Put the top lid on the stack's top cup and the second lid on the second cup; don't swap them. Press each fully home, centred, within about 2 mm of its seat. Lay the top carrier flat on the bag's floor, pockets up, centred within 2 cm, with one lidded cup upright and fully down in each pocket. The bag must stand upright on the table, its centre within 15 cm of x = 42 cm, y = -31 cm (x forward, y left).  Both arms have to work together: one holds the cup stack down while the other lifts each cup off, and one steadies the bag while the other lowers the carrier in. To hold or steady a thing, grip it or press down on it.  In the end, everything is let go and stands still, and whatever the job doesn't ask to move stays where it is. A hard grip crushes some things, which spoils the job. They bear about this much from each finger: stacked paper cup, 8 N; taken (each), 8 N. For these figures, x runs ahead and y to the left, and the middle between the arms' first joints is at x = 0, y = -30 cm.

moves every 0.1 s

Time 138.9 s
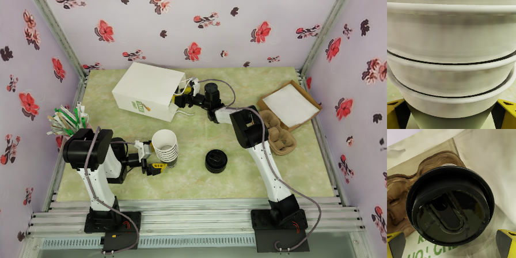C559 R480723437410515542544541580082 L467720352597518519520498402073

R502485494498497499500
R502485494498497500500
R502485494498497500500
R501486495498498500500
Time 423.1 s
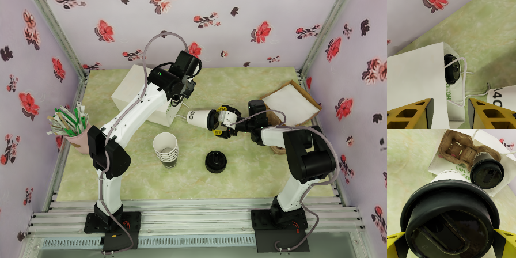C559 R519709388418539542522454586073 L490668404503575566584534458032

R473483516515494505500
R476479517515496505500
R482479515513497505500
R484481512512497505500
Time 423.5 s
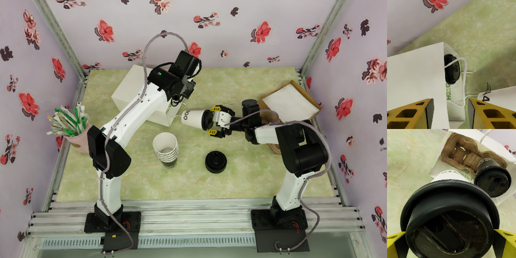C559 R513712389416537539519452585073 L490668404503575566584534458032

R485482511511498504500
R484482511510498504500
R483482510510497504500
R483482511510498504500
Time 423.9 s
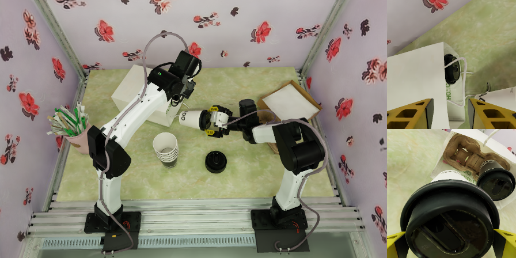C559 R510713390415537538517451586073 L490668404503575566584534458032

R484483511509498504500
R486482510509498504500
R488481510509499504500
R491481509509499504500
